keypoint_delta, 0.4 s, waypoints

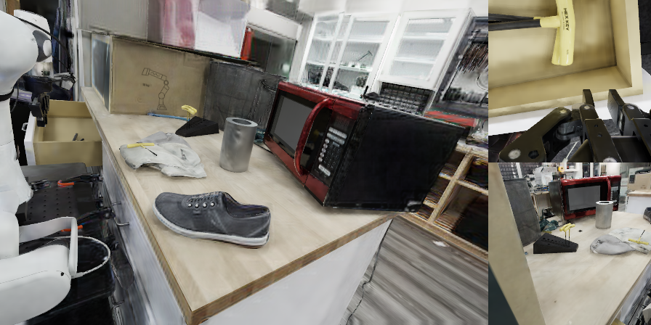R -677 319 843, -5 100 5, 41 7 -91, 22. Camera 311, 7 37 93, 98 -19 0

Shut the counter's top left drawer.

R429507442530502486519497511
